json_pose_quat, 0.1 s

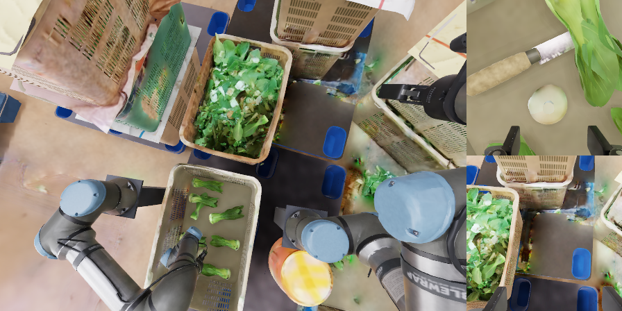R 369 -446 1077, 48 1 -88, -1 -100 -2, 88. L -319 70 219, 2 4 -100, 90 -43 0, 65. Camera 99 -133 1533, 17 8 -98, 16 -99 -6
{"right": {"position": [0.369, -0.446, 1.077], "rotation": [0.008, -0.969, 0.005, -0.245], "gripper": 0.088}, "left": {"position": [-0.319, 0.070, 0.219], "rotation": [0.011, -0.846, -0.533, -0.016], "gripper": 0.065}}

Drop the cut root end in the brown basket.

{"left": {"position": [-0.319, 0.072, 0.211], "rotation": [0.015, -0.844, -0.536, -0.018]}}
